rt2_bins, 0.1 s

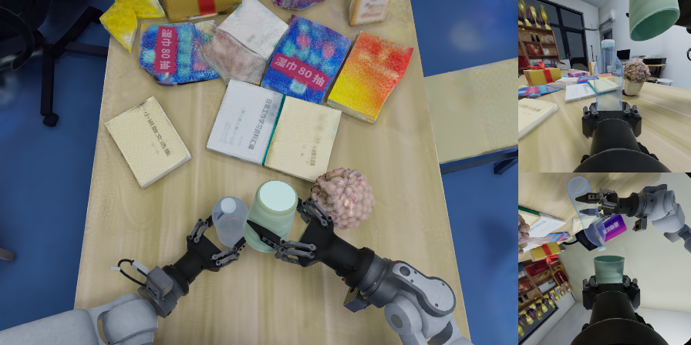R 352 -17 290, 52 85 13, -83 46 33, 72. L 392 32 57, 71 -65 -26, -67 -74 0, 69. Camera 141 -11 986, 36 0 -93, -1 -100 0

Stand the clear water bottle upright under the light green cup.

0 132 139 132 118 111 130 99 128 128 128 128 128 128 98
